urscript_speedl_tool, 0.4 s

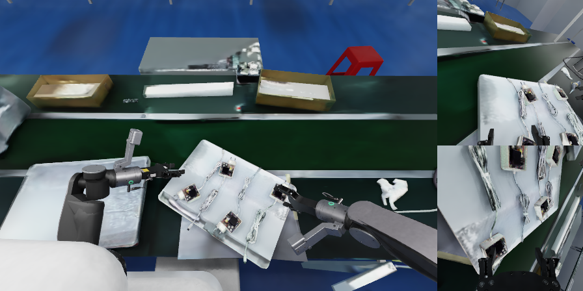R 227 656 189, -48 73 49, -51 -69 51, 70. L -158 660 297, 75 54 39, 65 -48 -59, 70. Camera 793, 0 85 52, 100 -1 0

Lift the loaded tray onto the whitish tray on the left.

speedl(in_tool([0.021, -0.065, -0.048, -0.01, -0.02, 0.02]), a=5) # right
rq_move(0) # right
speedl(in_tool([0.040, -0.034, 0.031, 0.04, 0.07, -0.19]), a=5) # left
rq_move(1) # left
